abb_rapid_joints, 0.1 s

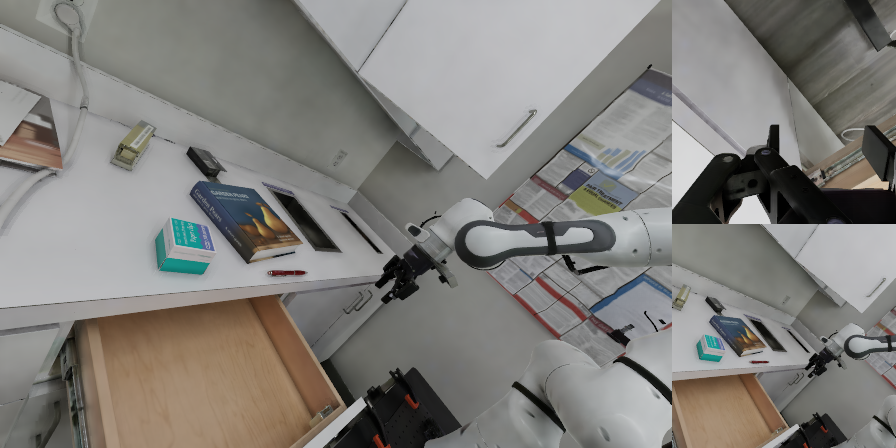R joints 17 -18 -26 -158 -5 143 -55, 389 -39 70, 5 9 -100, -75 66 2, 63. Camera 244 689 356, 46 -84 -29, -59 -53 60
MoveAbsJ [16.9,-18.5,-26.5,-157.6,-4.8,143.1,-54.8], vmax, fine, tool0;
g_MoveTo 63.2;

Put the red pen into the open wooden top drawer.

MoveAbsJ [22.8,-11.2,-25.5,-152.6,-1.2,144.6,-60.1], vmax, fine, tool0;
g_MoveTo 59.0;
